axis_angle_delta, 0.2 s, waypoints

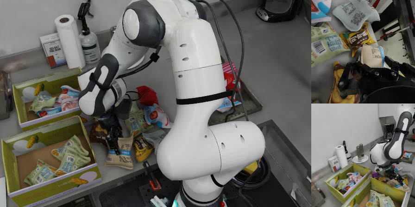R 358 138 49, -50 -13 -85, -81 41 42, 85. Camera -301 267 1103, 59 -25 -76, -40 -92 -1

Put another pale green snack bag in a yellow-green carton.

position: 0.0 0.0 0.0; rotation: -0.96 0.01 -0.27 0.1; gripper: 7.8
